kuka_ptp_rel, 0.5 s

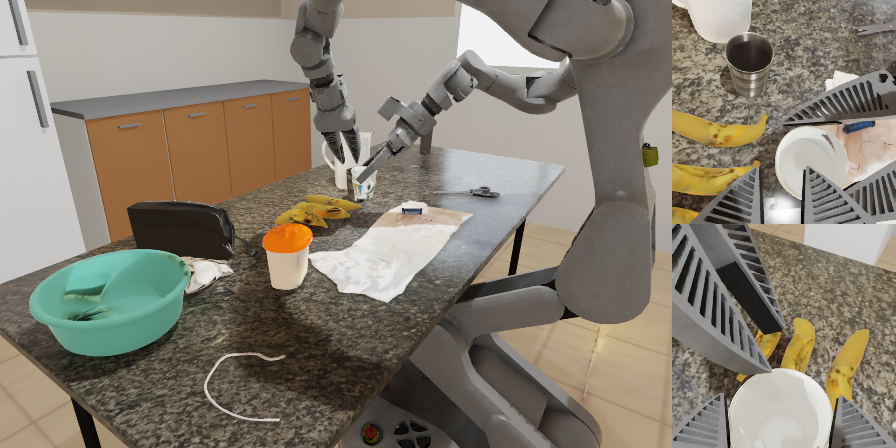R joints -35 -54 -42 -133 111 -53 -61, 518 -47 145, 59 32 -74, 48 -88 0, 81. L joints -45 29 126 -86 -88 37 -38, 542 -15 192, 1 -49 -87, -95 -28 14, 31. Camera -111 962 505, 53 -75 -40, -81 -58 0

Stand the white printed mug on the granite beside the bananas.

R: GRIP(74.1)
L: PTP_REL {A1 5.76, A2 -3.53, A3 -0.67, A4 2.86, A5 -0.31, A6 -2.05, A7 3.76}
L: GRIP(30.6)
